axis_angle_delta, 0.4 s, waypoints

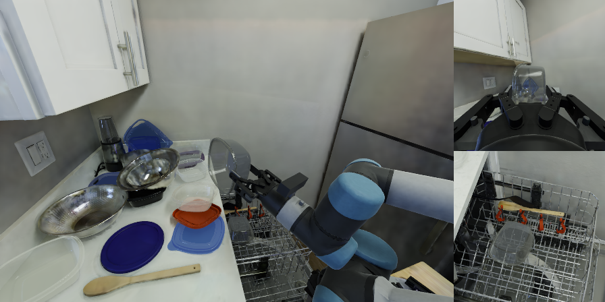R 200 280 264, 84 50 22, 53 -84 -12, 74. Camera -245 415 540, 89 -17 -42, -19 -98 1

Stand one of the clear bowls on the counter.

position: -0.7 0.0 0.1; rotation: 0.81 0.21 0.55 1.9; gripper: 3.4
